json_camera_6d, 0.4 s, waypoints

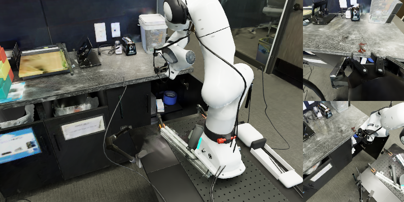R 59 -200 1479, -42 7 90, 86 -28 43, 71. Camera 1097, 0 -82 -57
{"arm": {"position": [0.059, -0.200, 1.479], "rotation": [-0.283, -0.957, -0.061, 0.860, -0.282, 0.426], "gripper": 0.071}}

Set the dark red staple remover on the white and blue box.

{"arm": {"position": [0.068, -0.231, 1.465], "rotation": [-0.267, -0.952, -0.147, 0.847, -0.305, 0.436], "gripper": 0.070}}
